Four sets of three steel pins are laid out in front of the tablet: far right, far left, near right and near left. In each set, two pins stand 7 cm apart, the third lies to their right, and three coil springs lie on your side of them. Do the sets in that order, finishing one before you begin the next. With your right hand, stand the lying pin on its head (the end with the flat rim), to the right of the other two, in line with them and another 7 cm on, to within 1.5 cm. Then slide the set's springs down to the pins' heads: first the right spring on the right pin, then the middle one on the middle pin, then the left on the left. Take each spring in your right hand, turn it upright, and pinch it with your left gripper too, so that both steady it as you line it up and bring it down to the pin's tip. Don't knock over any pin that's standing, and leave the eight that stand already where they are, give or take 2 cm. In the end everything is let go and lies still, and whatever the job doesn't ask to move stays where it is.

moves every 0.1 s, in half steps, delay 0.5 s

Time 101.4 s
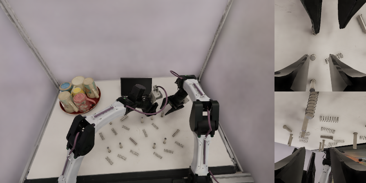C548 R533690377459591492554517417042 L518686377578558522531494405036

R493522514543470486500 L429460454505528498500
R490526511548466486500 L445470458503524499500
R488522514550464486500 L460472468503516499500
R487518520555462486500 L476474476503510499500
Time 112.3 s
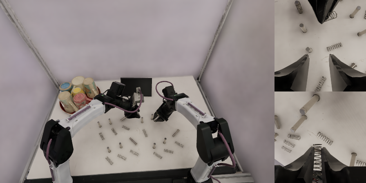C548 R519692366469592525570540441014 L496675366583556504505498400036

R497472532467546519490
R497474532467546521490
R496476534467548521490
R495478536467546521490 L519494515
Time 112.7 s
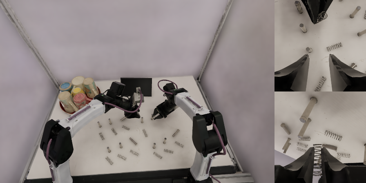C548 R519693370466593513552530420014 L496675366583556504505499400036

R493480535467546521490 L539490529
R493484530472540519490 L561490543
R495486527477534515490 L568508542494500503500
R495482522485526512490 L559524522487500507500
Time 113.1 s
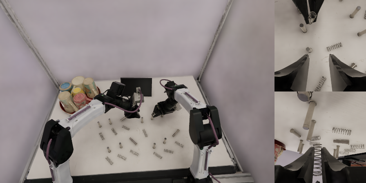C548 R519694373463593504536518408014 L496675366583556504505499400036

R495474522493518510490 L553534512486500509500
R499470520499514506490 L543536504486500509500
R500466518503510506490 L539530507489500508500
R501466519504508505490 L535532502490500506500
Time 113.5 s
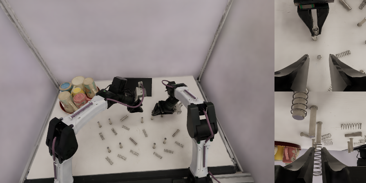C548 R518697377455589495515502401014 L502670374585552507506504400036

R500466518504508505490 L526532498490500506500
R501466519504508505490 L520536492490500506500
R501470516504506505490 L518534491492500507500
R500478509 L518534491493500505500
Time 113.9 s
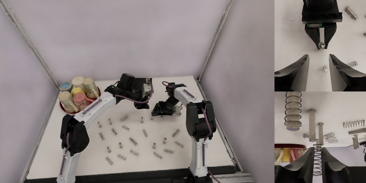C548 R517698377453588492508496400014 L510671380585553506506502400036

R499486502 L519534490493502505500
R498490499 L519536490493502505500
R498490499 L520534492495502504500
R500492500 L514530489495500504500
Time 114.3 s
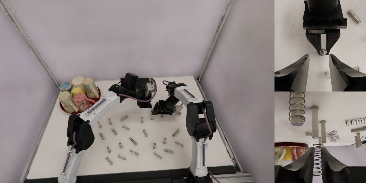C548 R518696379452588494506496400014 L514673382584553506507501400036

R500492500 L513524489495500504500
R499492502 L510520489
R499492502 L509518491
R499492502 L509518491
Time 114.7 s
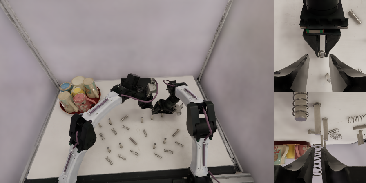C548 R518695379451587494504496400014 L516675382584554506507500400036

R500494500 L509518491
R500496500 L507518490
L505516494
L502510496
